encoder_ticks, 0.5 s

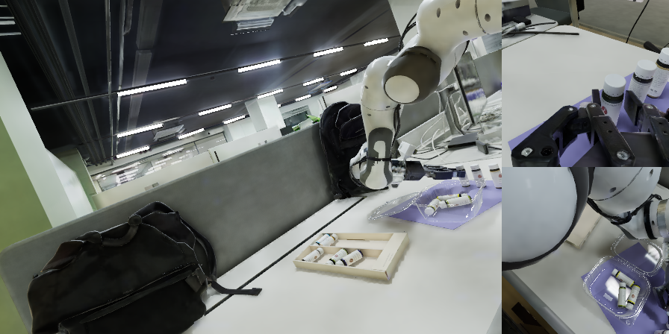R joints -7 76 -22 -64 -31 93 -44, 459 -408 56, -75 -54 -37, -58 81 -1, 29. Camera 75 582 391, 86 -51 -6, -49 -79 -38
1964,2909,1801,1323,1699,3104,1552,29

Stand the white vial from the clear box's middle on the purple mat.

1973,2882,1799,1308,1697,3094,1548,35
